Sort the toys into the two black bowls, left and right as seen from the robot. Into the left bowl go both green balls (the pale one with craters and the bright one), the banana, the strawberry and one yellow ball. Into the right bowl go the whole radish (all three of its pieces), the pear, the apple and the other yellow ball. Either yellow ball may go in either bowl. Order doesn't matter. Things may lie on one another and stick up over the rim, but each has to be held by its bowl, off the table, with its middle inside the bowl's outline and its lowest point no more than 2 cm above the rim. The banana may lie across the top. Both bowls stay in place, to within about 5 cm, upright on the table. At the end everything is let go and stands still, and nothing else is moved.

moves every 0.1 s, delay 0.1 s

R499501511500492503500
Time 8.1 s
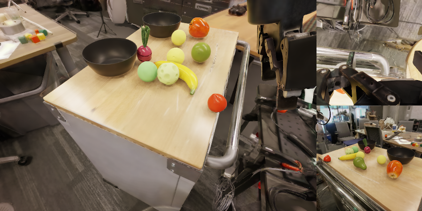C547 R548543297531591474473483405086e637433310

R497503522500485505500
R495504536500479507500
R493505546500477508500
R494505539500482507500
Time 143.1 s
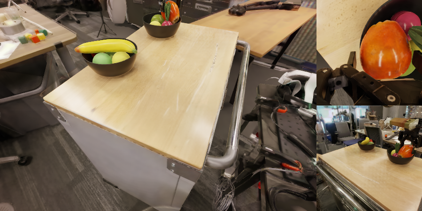C547 R511552441501600500421501439085e589463353

R499499501
hold
hold
hold
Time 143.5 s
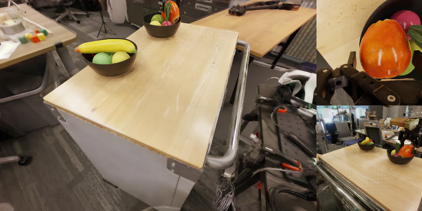C547 R510552442500600501421501438085e589463353

hold
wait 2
R501490500
R501482499
R506467497
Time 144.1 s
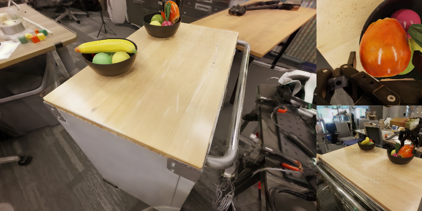C547 R510551442500600501421501438085e589463353

R512457493
R523450487
R533447482
R540453478
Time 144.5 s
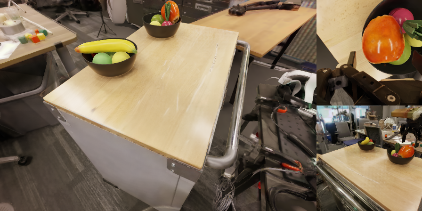C547 R512539442499600501421500438085e592459352

R544462475
R543473474
R540481474
R531490478
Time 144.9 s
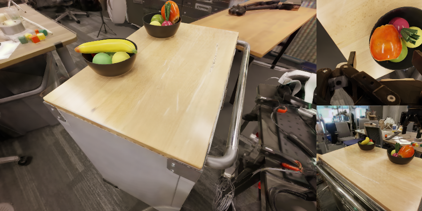C547 R521528439499600501421499439085e598452347

R523496482
R517500486
R513501489
R510502491
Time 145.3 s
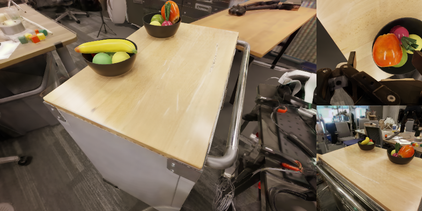C547 R524526437499600500421500438085e602449345

R507503494
R504503497
R501503501
R498502502
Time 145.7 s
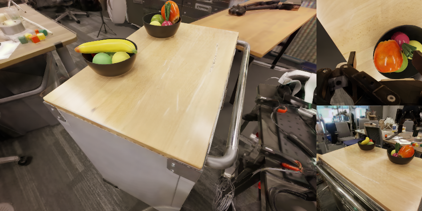C547 R527527434501600500422501438085e604447343

R497501502
R497500502
R497500502
R498500502
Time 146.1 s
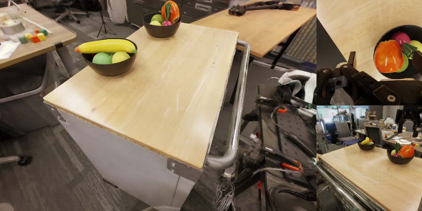C547 R527527434501600500422501438085e604447343

R498500502
R498500502
R498500502
R499500502
R499500502
